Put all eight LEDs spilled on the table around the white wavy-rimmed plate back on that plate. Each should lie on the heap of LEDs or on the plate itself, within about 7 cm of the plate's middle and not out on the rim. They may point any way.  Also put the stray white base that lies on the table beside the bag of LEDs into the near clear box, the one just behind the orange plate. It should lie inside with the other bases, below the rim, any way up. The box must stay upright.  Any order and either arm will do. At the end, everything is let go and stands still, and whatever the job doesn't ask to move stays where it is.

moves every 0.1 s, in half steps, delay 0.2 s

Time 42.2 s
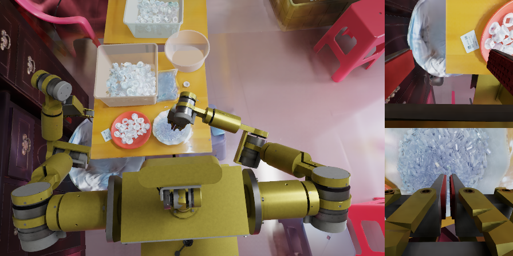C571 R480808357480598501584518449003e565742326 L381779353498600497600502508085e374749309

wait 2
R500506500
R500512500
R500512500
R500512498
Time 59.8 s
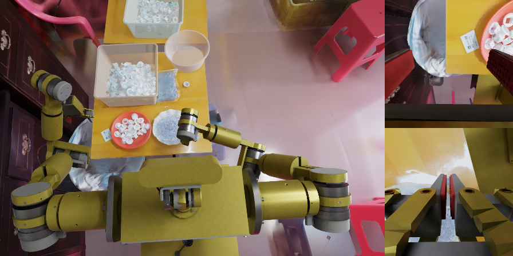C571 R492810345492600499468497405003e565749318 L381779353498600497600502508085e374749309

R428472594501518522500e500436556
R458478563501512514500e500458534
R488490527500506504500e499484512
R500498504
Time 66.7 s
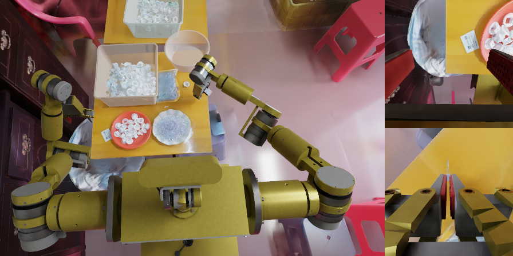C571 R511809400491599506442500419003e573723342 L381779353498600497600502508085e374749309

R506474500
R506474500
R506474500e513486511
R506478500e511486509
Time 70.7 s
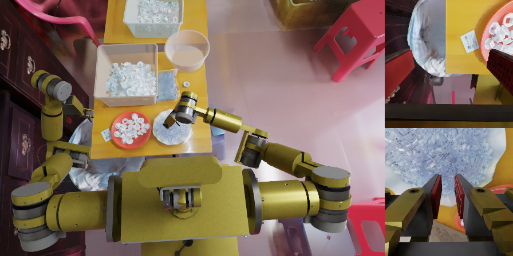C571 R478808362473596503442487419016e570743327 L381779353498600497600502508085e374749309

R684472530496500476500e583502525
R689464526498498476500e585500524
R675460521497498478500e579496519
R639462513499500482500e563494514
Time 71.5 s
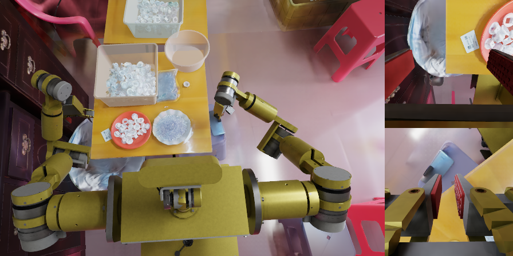C571 R537797369500600500442500419016e594742334 L381779353498600497600502508085e374749309

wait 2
L506502502500504500500e502500500
L521506511500514498500e508498505
L545510521498528498500e517496511
L566514528498542498500e527494518
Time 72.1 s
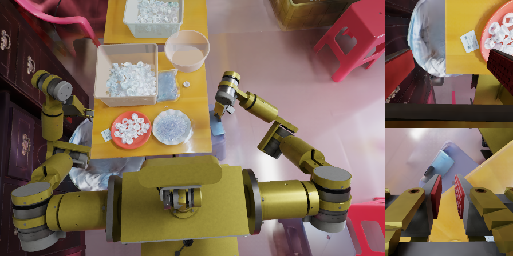C571 R537796369500600500442500419016e594742334 L383780354498600497600502503085e376748310

L586518536498552496500e535494520
L602522537498560496500e540490525
L614524535500568498500e546488525
L622524530500572498500e550486525
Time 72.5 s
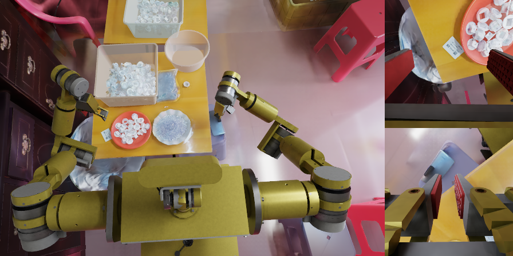C571 R537796369500600500442500419016e594742334 L401784362500600496593499464085e382747314

L627524524500574498500e554482526
L627524520502574500500e556480526
L623522514502574502500e557478524
L618520508502570502500e555476522
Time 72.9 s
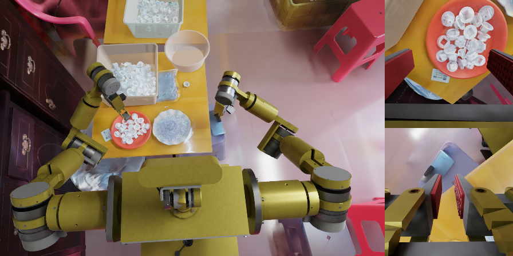C571 R537796369500600500442500419016e594742334 L429789367499600497558498418085e393743319

L608518505504566502500e551478517
L592518502506560504500e547480513
L578516501504550504500e541482511
L562512500504542504500e534482508
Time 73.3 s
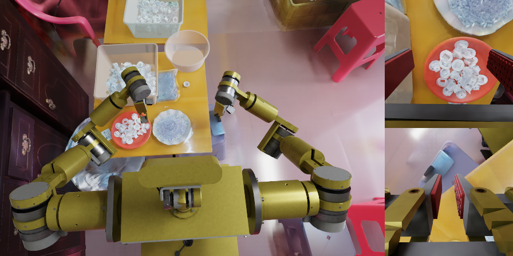C571 R537796369500600500442500419016e594742334 L452794368497600501509501400085e404739323

L544506499504530502500e524488506
L524504498502516502500e514492503
L508502499e506496502
hold
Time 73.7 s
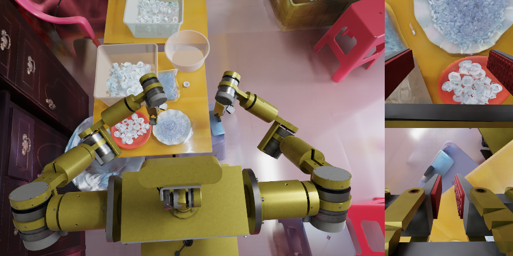C571 R537796369500600500442500419016e594742334 L462796368495600504486504401085e409736325

hold
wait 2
L509502509500500500482
L519504517500500500482
L519506517500500500487
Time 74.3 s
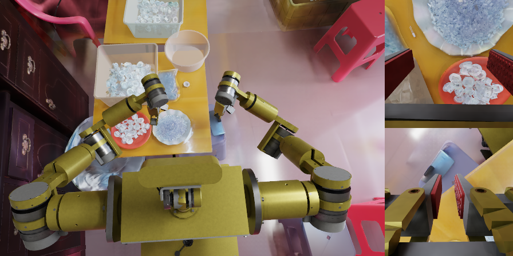C571 R537796369500600500442500419016e594742334 L463796369495600505485504401080e411735325

L519506517
L517504513
L515506515500500500464
L515508519500500500464
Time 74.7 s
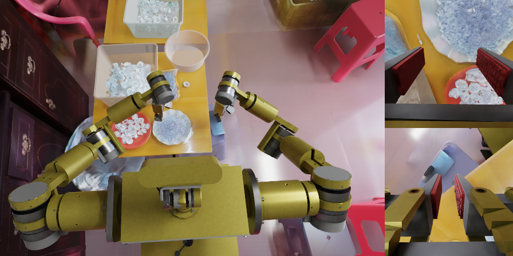C571 R537796369500600500442500419016e594742334 L467797372495600504485504401065e415732326

L515508519500500500475
L517508519500500500495
L517508519500500500506
L517508519
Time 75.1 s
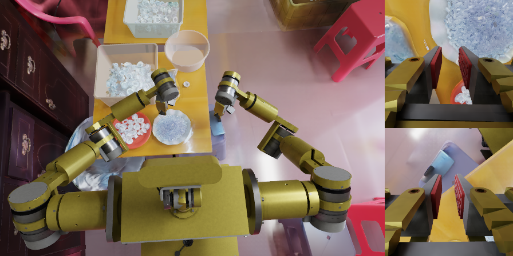C571 R537796369500600500442500419016e594742334 L471800377495600504485504401026e418729327

L515510519e517470509
L513508517e513472509
L501508516500500502492
L493512514500500500492
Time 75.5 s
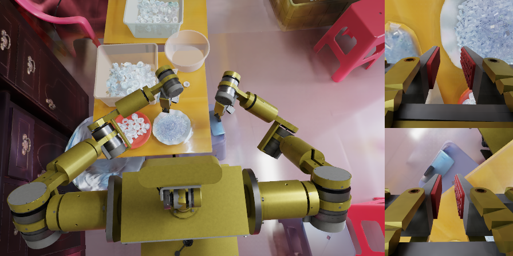C571 R537796369500600500442500419016e594742334 L474802381495600504485504401027e421725329

L491514513500500500495
L493514512
L493512512
L493510510
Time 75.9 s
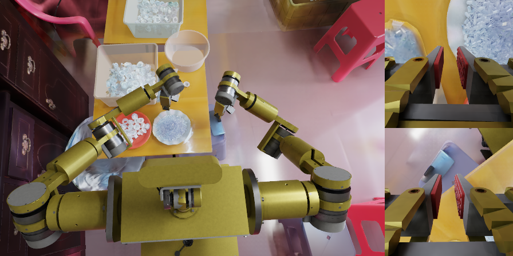C571 R537796369500600500442500419016e594742334 L473805384495600504484504401018e422723329

L493508508
L493508508
L493508508
L498504506
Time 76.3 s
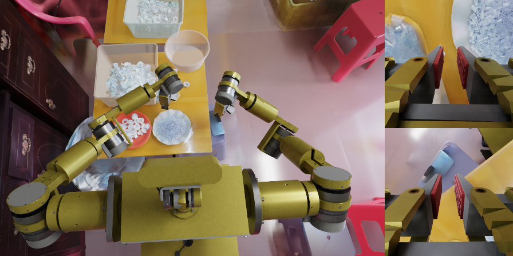C571 R537796369500600500442500419016e594742334 L472807386495600504484503401018e422722329

L498506502
L498508502
L496508502
L496506502
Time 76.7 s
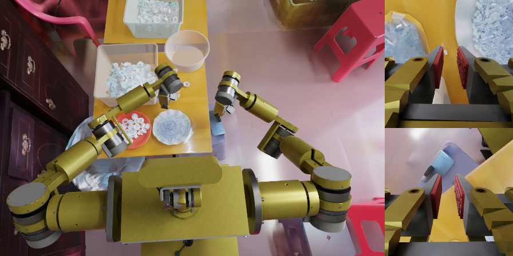C571 R537796369500600500442500419016e594742334 L471808387495600504484504401018e422722329

L498506502
L498506502
L498504502
L498504502
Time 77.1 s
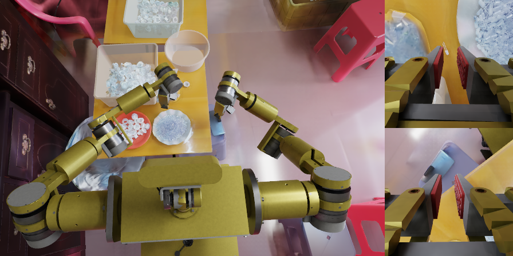C571 R537796369500600500442500419016e594742334 L471809387495600505484504401018e422722329

L498504502
L498504500
L498504500
L498504502
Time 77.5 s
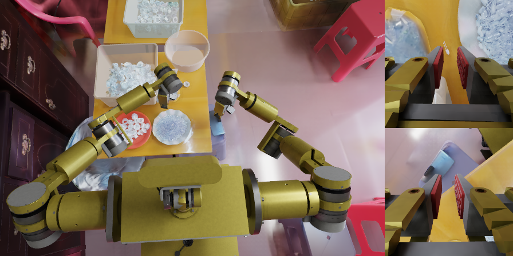C571 R537796369500600500442500419016e594742334 L471809388495600505484504401018e422722329

L498504502
L498504500
L498506500
L498506502
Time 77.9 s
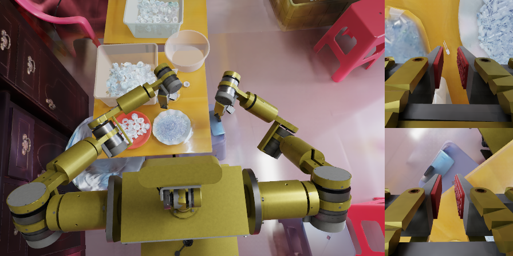C571 R537796369500600500442500419016e594742334 L470810388495600505484504401018e422722329

L498504502
hold
hold
hold
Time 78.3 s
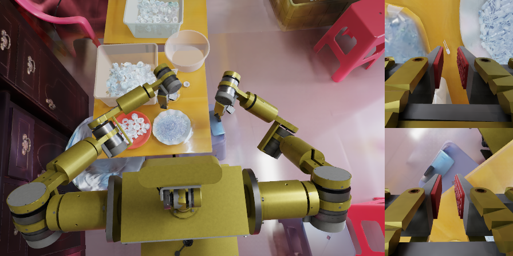C571 R537796369500600500442500419016e594742334 L470811388495600505484504401018e422722329

hold
L496506504
L493514508
L496520506
L496526504
L498524502
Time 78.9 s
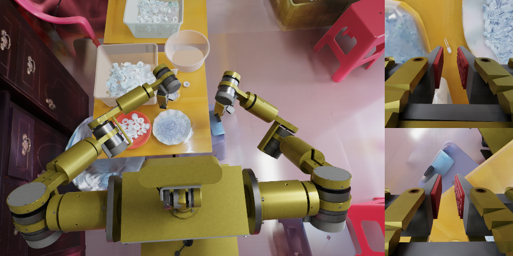C571 R537796369500600500442500419016e594742334 L469814389495600505484504401018e423722329

L498518500
L498518500
L500514500
L500508500
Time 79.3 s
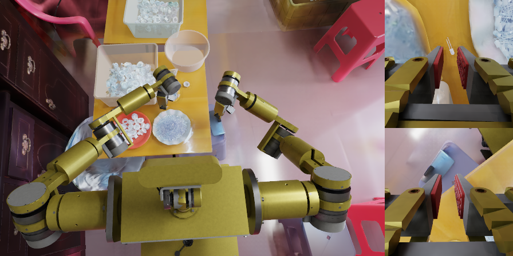C571 R537796369500600500442500419016e594742334 L468818390495600505485504401018e423722329

L498504500
L498504500
hold
L502502500
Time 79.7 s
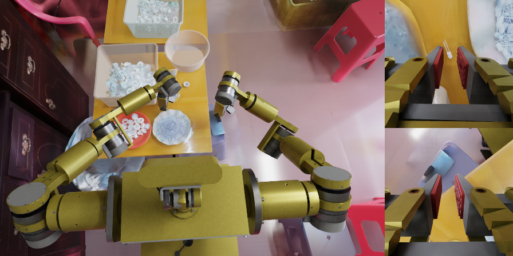C571 R537796369500600500442500419016e594742334 L468820389495600505484504401018e424722329

L500502500500500500495
L498502500500500500495
L500500500500500500494
L500500500500500500495
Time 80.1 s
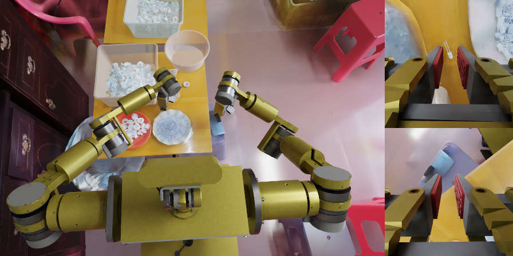C571 R537796369500600500442500419016e594742334 L468820389495600504484504401014e424722329

L500500500500500500495
L500500500500498500495
L500500500500498500495
hold
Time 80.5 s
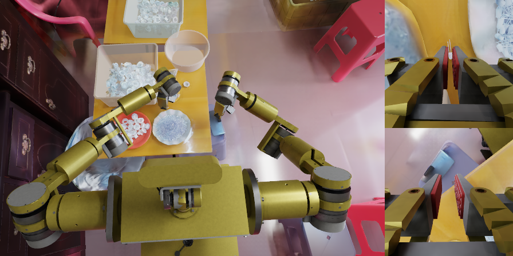C571 R537796369500600500442500419016e594742334 L469820389495600505484504401004e424722329

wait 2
L504488500500500500507
L506476498
L504482498
L504482500
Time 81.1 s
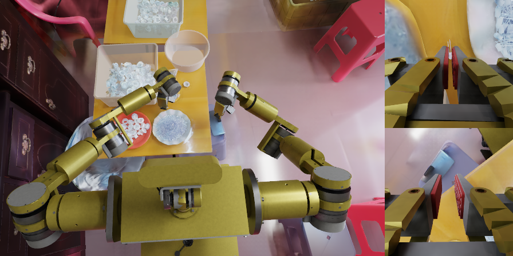C571 R537796369500600500442500419016e594742334 L469819389495600504485503401004e424721329

L506476498
L508474499
L508474499
L506480498
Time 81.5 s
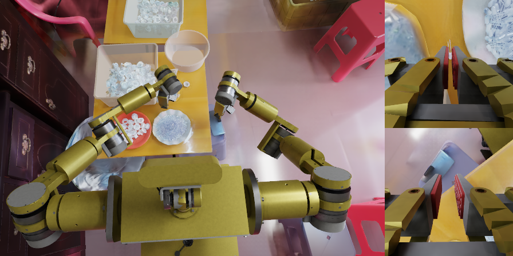C571 R537796369500600500442500419016e594742334 L470814388495600504484503401004e423720330

L504480498
L506474498
L506472498
L508472499
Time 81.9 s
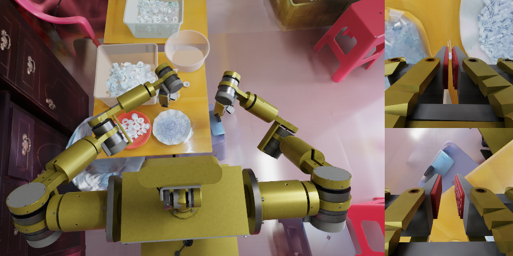C571 R537796369500600500442500419016e594742334 L471809388495600504484503401004e423719330

L506480500
L502492500
hold
hold
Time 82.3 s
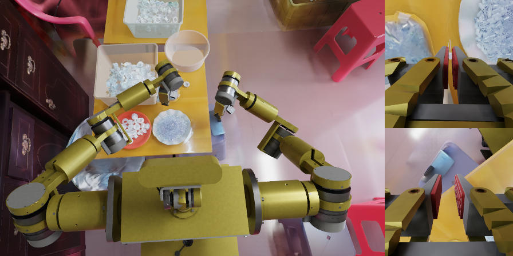C571 R537796369500600500442500419016e594742334 L472805388495600504485503401004e423718331

hold
L502502496e496506498
L507508486500496498500e492522495
L514514475502490494500e483542489
L518520463503486492500e477558480
L519522455503482490500e476568472
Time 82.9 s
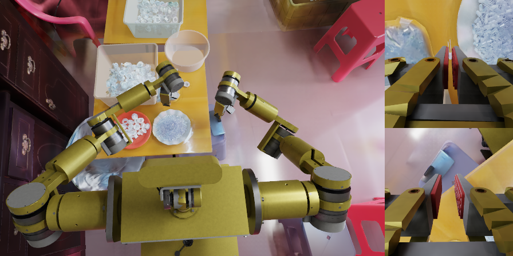C571 R537796369500600500442500419016e594742334 L474805385497600506489505401004e421722329

L519520447505478488500e472576464
L516516443503474486500e471578458
L510510441503472484500e471576452
L504504442503472484500e471572448
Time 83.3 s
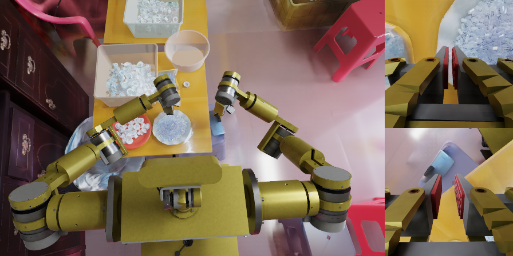C571 R537796369500600500442500419016e594742334 L478809375504600509507508401004e416737322

L499502446501474486500e475562450
L497498454501476486500e479550455
L494496466501480490500e482538465
L495500480500490494500e491520479
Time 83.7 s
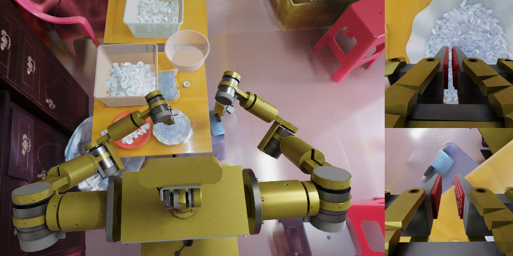C571 R537796369500600500442500419016e594742334 L479808364514598513529508405004e411750313

L501500492e497508492
hold
hold
hold
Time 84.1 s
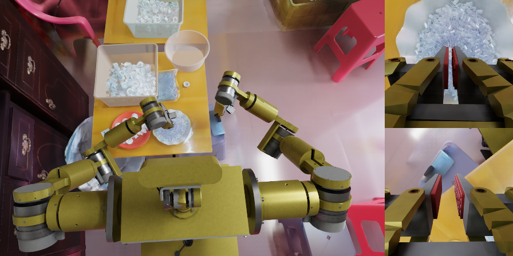C571 R537796369500600500442500419016e594742334 L478808362515598514533508406004e409754309

hold
L500506500
L500512500
L498514500
L498512500
L500506500498498500518
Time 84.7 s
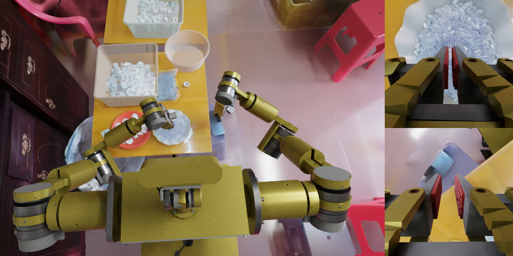C571 R537796369500600500442500419016e594742334 L478810362516598514534508406004e409754309

L500500500498500500518
L502486504500500500513
L501478508
L503476512
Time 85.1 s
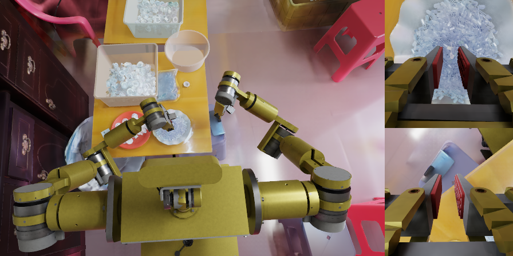C571 R537796369500600500442500419016e594742334 L478810361515598513534507406021e409754309

L503476512500500500526
L503474510500500500526
L503474510500500500518
L503476510
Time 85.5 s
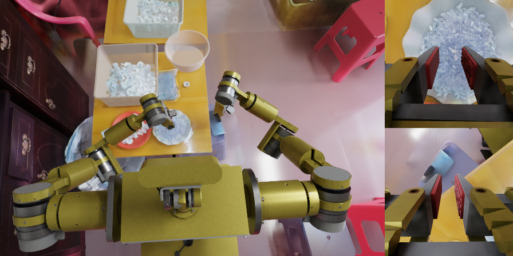C571 R537796369500600500442500419016e594742334 L478805364515598513534507406045e410752312

L502488504
Le492494507
Le492494507
hold
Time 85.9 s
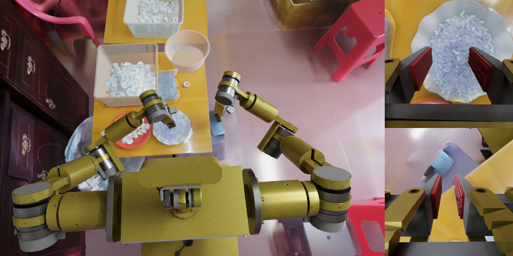C571 R537796369500600500442500419016e594742334 L479802364516598512534506406047e411750313

hold
hold
L503502508e500498502
L516508527502494496500e500494506
L531514550505486490500e499490510
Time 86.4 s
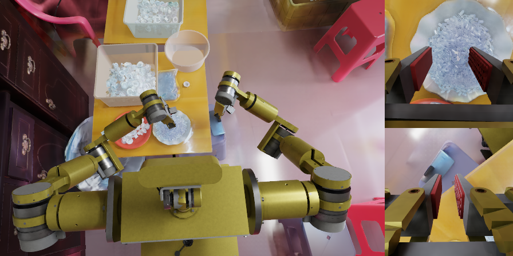C571 R537796369500600500442500419016e594742334 L479802365515598513534507406047e411749315

L540520571507480486500e499484514
L540524589507476482500e499480518
L538526601507474480500e501476520
L533522610509472481500e503474522
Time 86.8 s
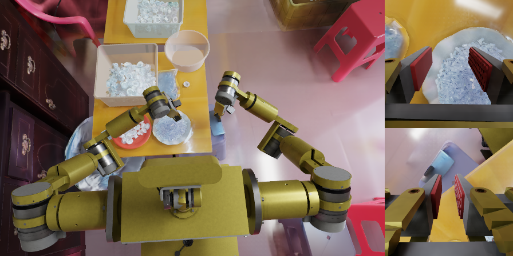C571 R537796369500600500442500419016e594742334 L488806381524595520548507413047e411745317

L523518612511472481500e503472520
L513514609509474481500e503474518
L504508598509476483500e503476518
L499502584509480485500e501480514
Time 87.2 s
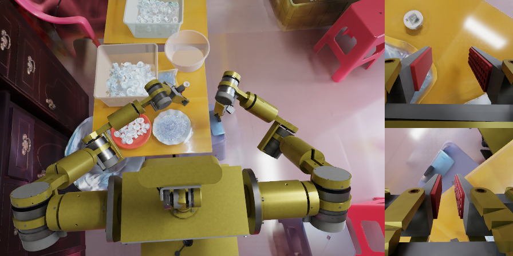C571 R537796369500600500442500419016e594742334 L494811405533588533566503425047e411741321

L494502564507486488500e501484510
L496500536502490494500e502490506
L497500512e502496502
hold
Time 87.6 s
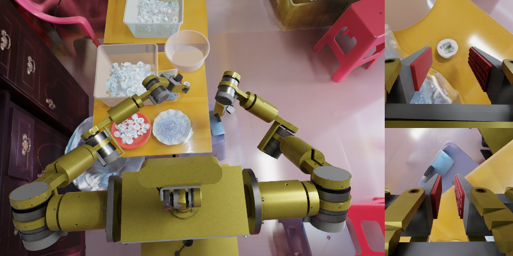C571 R537796369500600500442500419016e594742334 L493811419536584542575501434047e411737324

hold
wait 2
L506504504
L509508511
L511514511
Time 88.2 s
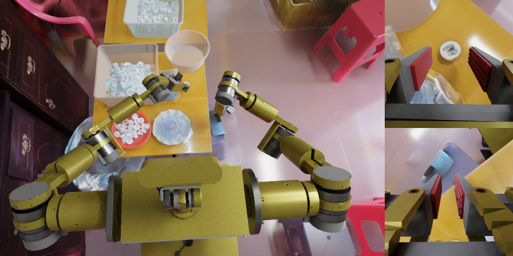C571 R537796369500600500442500419016e594742334 L494812420536584542575500434047e413736324

L509516511
L507516508
L506514506
L506512506
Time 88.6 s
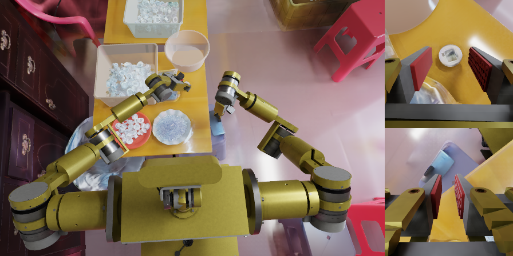C571 R537796369500600500442500419016e594742334 L496815422536583542575500434047e417733325

L508512507
L506510506
L504508504
L504508504e504492504
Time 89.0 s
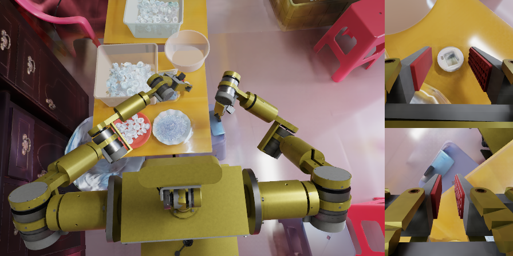C571 R537796369500600500442500419016e594742334 L497818423536584542575500434047e420731326

L504504502502500500495
L500500502502502500495
L500500500500502500494
L498500500500500500494
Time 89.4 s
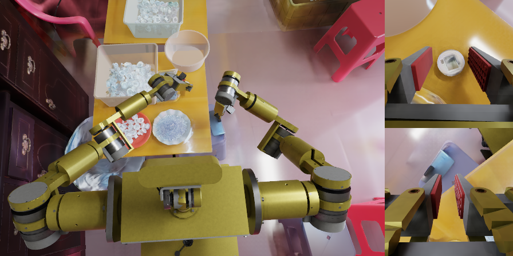C571 R537796369500600500442500419016e594742334 L499817424537583543575501434042e422729326

L500500500500500500495
L498502500500500500494
L502498500500500500494
L500500500500500500495
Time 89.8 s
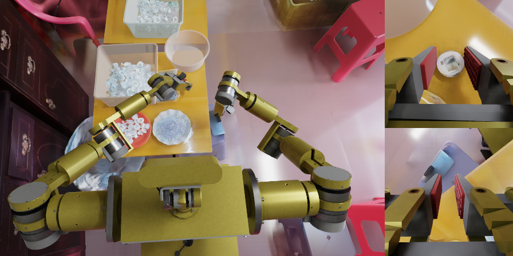C571 R537796369500600500442500419016e594742334 L498818424537583542575501434035e421729326

L500500500500500500494
L498502500500500500495
L500500500500500500495
L498494498500500500507
